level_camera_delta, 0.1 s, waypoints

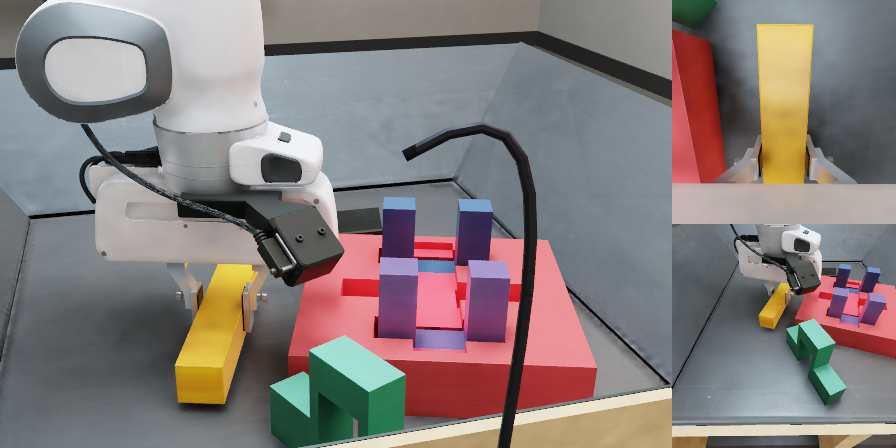R -99 361 641, 0 100 0, -100 0 5, 37. Camera 390, 0 39 92, 100 0 0

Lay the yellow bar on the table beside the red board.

R499505498500502500463
